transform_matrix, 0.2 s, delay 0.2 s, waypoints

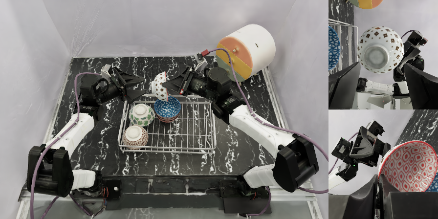R 307 11 324, 53 85 -4, 49 -35 -80, 4. L 328 112 285, 58 -81 -9, 5 -7 100, 71. Camera -194 8 960, 52 2 -85, 0 -100 -2
right matrix: 0.694 0.489 0.528 0.307 -0.402 -0.346 0.848 0.011 0.597 -0.801 -0.043 0.324; gripper: 0.004
left matrix: 0.813 0.054 0.579 0.328 0.582 -0.070 -0.810 0.112 -0.003 0.996 -0.088 0.285; gripper: 0.071

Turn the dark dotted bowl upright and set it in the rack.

right matrix: 0.692 0.498 0.522 0.283 -0.246 -0.518 0.820 0.001 0.679 -0.696 -0.236 0.314; gripper: 0.000
left matrix: 0.779 0.151 0.608 0.315 0.623 -0.286 -0.728 0.131 0.064 0.946 -0.317 0.268
